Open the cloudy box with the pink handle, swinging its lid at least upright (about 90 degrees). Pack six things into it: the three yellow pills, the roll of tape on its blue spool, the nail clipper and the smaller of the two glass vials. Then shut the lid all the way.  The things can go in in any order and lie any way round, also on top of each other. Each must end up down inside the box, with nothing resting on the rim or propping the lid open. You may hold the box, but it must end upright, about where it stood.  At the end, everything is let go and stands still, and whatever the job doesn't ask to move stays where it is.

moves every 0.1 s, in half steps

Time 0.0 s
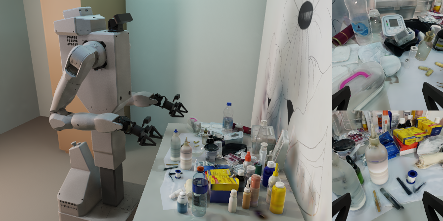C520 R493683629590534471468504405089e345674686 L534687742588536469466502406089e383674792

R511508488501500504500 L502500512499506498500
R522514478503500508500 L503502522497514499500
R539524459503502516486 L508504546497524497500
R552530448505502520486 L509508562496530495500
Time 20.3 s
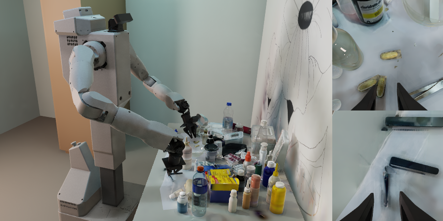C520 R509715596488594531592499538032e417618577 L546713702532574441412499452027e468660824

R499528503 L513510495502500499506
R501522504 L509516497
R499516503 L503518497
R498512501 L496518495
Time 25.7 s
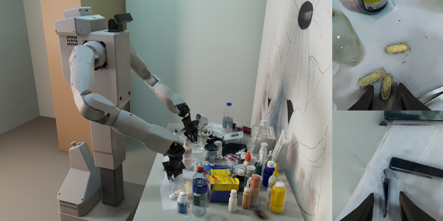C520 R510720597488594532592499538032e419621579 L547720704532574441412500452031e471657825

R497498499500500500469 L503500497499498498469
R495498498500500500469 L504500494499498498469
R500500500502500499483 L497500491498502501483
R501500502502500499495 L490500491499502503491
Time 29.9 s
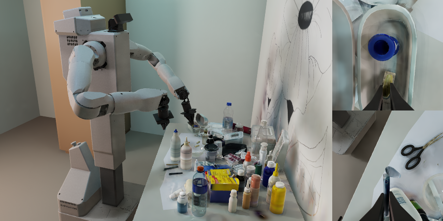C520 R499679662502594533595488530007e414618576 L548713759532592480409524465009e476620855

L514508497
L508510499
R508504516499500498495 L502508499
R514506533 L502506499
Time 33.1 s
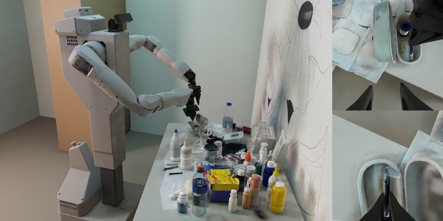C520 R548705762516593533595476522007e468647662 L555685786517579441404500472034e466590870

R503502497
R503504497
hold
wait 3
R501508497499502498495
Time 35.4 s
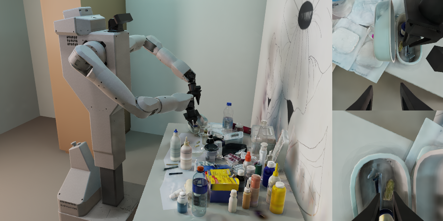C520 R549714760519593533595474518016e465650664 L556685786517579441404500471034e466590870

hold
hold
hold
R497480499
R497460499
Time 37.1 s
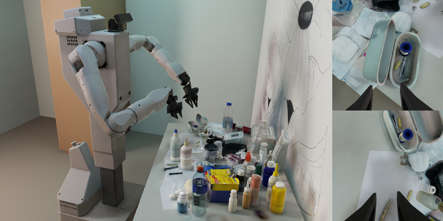C520 R522685720537585537593466485027e433659619 L551686771535576445413505451034e466593869

R440498390508516497507e378518437 L449520378494474500500
R444494388508518497505e373514445 L462522378491474499500
R436498389508518497506e364508446 L481524386490474497500
R429498387508516499505e361496443 L490526393491474499500
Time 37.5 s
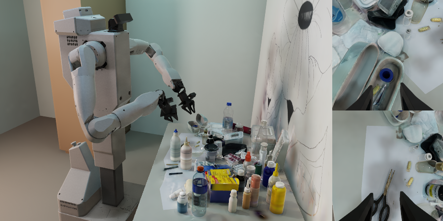C520 R514682699544582537589464472034e411660609 L547690750549572452427505432034e472606863

R427502383508516499507e359484443 L503526399491474499500
R431500382508518497505e363476448 L507524406491476499500e519608440
R451502426504510501500e408482468 L503516435493486498500e506578458
R448502429504510501500e409478470 L511528445496482499500e507576453
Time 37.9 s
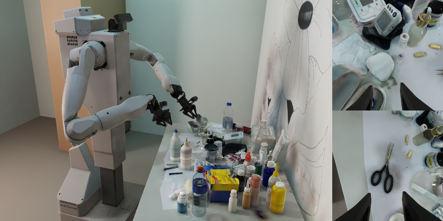C520 R505681680550579536585464462039e390657600 L550692735558568456438503422034e476624853

R448496419506512500500 L519538445498476501500
R441496410508514499507 L533534431495472498500
R441502404504514501507 L531524413490474497500
R442502412506512500507e397450472 L529526418490476497500
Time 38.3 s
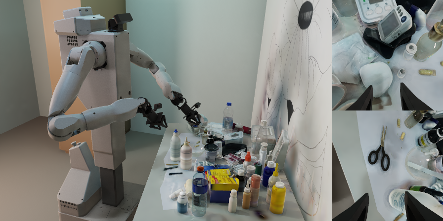C520 R498679664555576535580464453045e373651595 L557699725567567468455503411034e479638840

R444498418506512500500e402446475 L532530427492478496500e501584413
R452500430506510500500e417450480 L523530445493484498500e495566432
R457502443504508501500e432452481 L509532459496490499500
R465504461503504501500e453464487 L493536475
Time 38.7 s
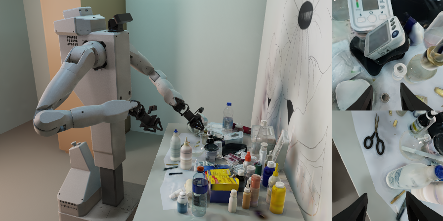C520 R491678651559574533576464446048e360643592 L561704715571564472464500407034e479650828

R474506481501502504500 L499526490500496500500
R487504500 L501510496
R495498504 L501502496e489512493
R497498503 L496502495e490510495
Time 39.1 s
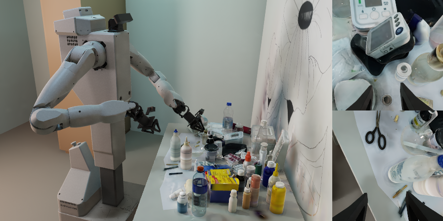C520 R489679649558574533576465446048e357641591 L563705716573563474466501406034e479651826

R497498503 L494506494
R497498503 L492508496
R499496503 L494504496
L495502498
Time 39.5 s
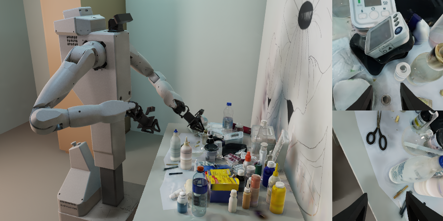C520 R489679650558574534576465446048e357641591 L562706715573564474466501406034e478652826

L497502497
hold
hold
hold
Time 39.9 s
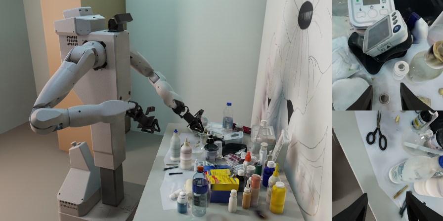C520 R489679650558574534576465446048e357641591 L562706715572564474466501406034e478652826

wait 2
L499506503
L498514507
L499524509
L498532511
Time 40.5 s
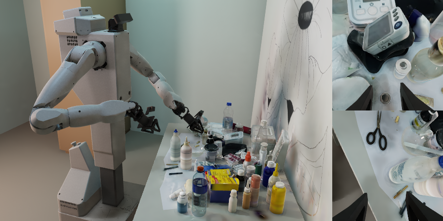C520 R489679650558574534576465446048e357641591 L562709716572564474466500406034e477653826

L498532507
L499530503e480520492
L500522500e480520490
L496522499
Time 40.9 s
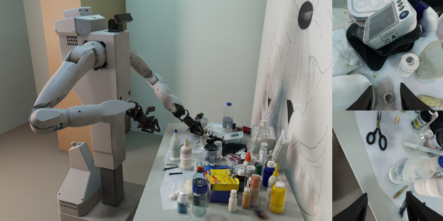C520 R489679650558574534576465446048e357641591 L562714716573563474466501406034e475655825

L494516500
L498508501
L500504500
L500504500
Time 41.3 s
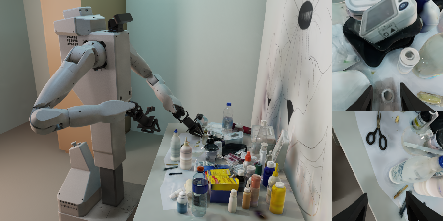C520 R489679650558574534576465446048e357641591 L562715716572564474466501406034e474656825

L500502500500500500475e488510496
L500502500500500500475e486512496
L496506501501500502487
L498504501501500502494
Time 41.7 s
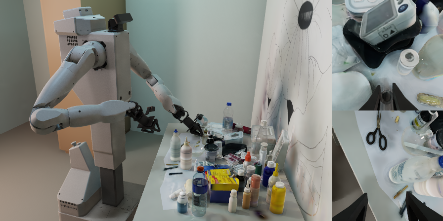C520 R489679650558574534576465446048e357641591 L562715716573563474466501406015e473657824

L499502503501500502494
L499502503500500500494
hold
L498482505501502502490
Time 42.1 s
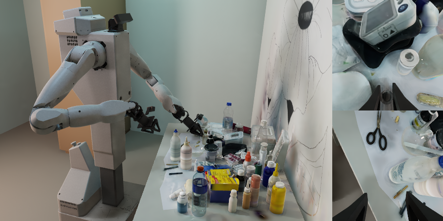C520 R489679650558574534576465446048e357641591 L562715716572564474465500406015e473656825

L494462508503504501490
L488438519507510502490
L491420541513516502490e501460552
L492430568521526505490e504440573
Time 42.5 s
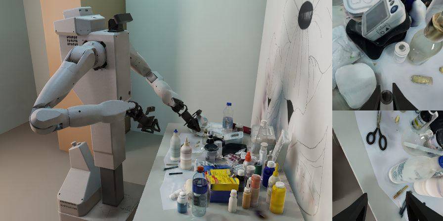C520 R489679650558574534576465446048e357641591 L557706720565570471456504411015e473651832

L488448581527534505490
L477472597536542511490
L481468604538544512490
L495460608539548510490e525378576
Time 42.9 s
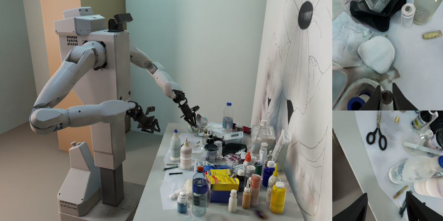C520 R489679650558574534576465446048e357641591 L550703735549582471431515429015e475635846

L502456609539550510490e526376567
L508464607537546510490e523388553
L510468600535542509490e516404541
L517482572525530504490e513434525
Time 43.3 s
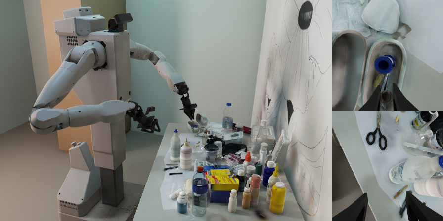C520 R489679650558574534576465446048e357641591 L547701753532592479412521458015e479618854

L522494552516518498490
L521516524508508497490
L514534510503504497490
L504546501
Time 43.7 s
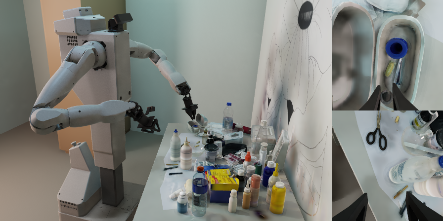C520 R489679650558574534576465446048e357641591 L550706760531593483410524464015e480615855

L502544493
L502532493
L504520494
L507504495497502499514e511492496
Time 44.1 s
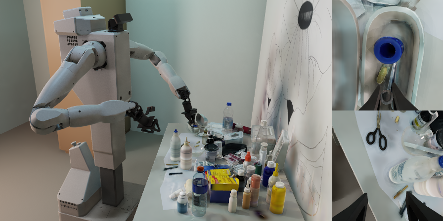C520 R489679650558574534576465446048e357641591 L548713759531594483409523465016e480618854

L509496497499502498510e512486498
L512488498499500498507
L517484494
L509492497
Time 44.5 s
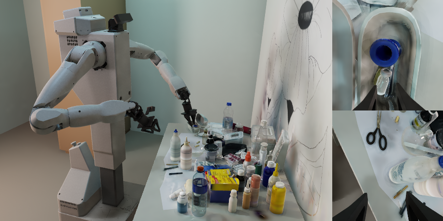C520 R489679650558574534576465446048e357641591 L548713759530594482409522465023e481617853

L509492497
L508494497
L506494498
L504496499
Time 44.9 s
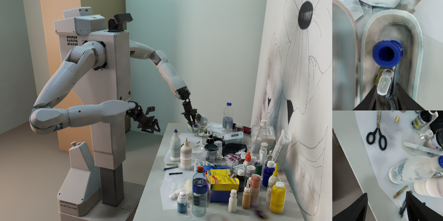C520 R489679650558574534576465446048e357641591 L549713759530594482409523465023e481617853

hold
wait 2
L497482492500502500500
L495464487500504500500
L494448466499514498500
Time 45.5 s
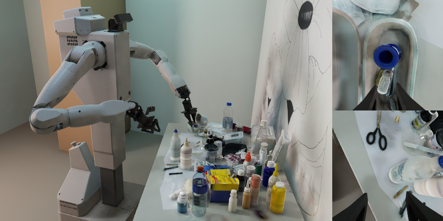C520 R489678650558574534576465446048e357641591 L548709756530593481408523468023e482616853

L496444453501522497500
L496462429502536495505
L494482409502548495505
L493494382501556496506
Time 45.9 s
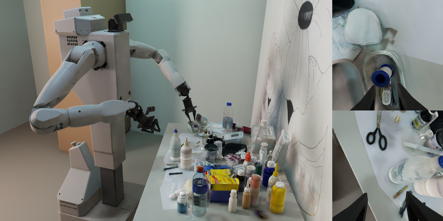C520 R489678650558574534576465446048e357641591 L547703744526593476404526495028e488615848

L501494370501558496500
L515496372502558493500
L519498373502556493500
L517508386502550493500
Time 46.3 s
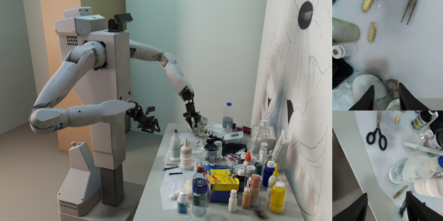C520 R489678650558574534576465446048e357641591 L548704720518593468411529534030e501618834

L512516396501544496500
L509526433501528497500
L508534461502514499500e508532461
L503530484502506499500e495532480
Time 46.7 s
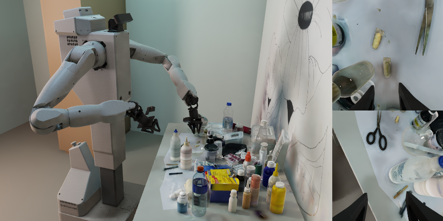C520 R489678650558574534576465446048e357641591 L551707706515593465420532550030e507621822

L497534499
L486526503
L492514503
L496506499
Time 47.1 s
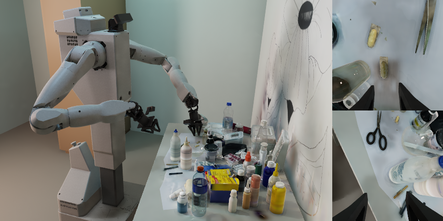C520 R489678650558574534576465446048e357641591 L551711707514593466420531551030e506624821

L496504499
L496504499
L496504499
L496504501
L496504501
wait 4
L501500497497500503500
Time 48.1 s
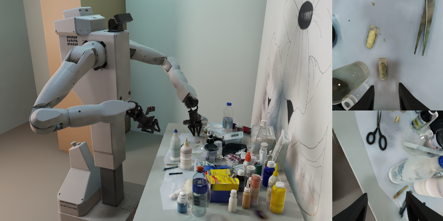C520 R489678650558574534576465446048e357641591 L550711707514593466419530551030e506624821

L501502496495496504500
L502502493491492505500
L500502489488488508500
L502508489486486509500
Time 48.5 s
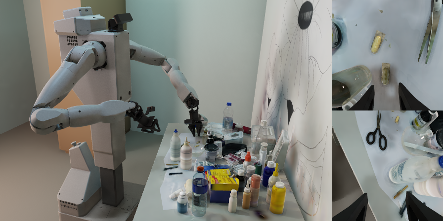C520 R489678650558574534576465446048e357641591 L551711705512591460415530543030e505626821

L503514490486488509500
L501524491490492508496
L502532493494494506500
L504530492497496503500
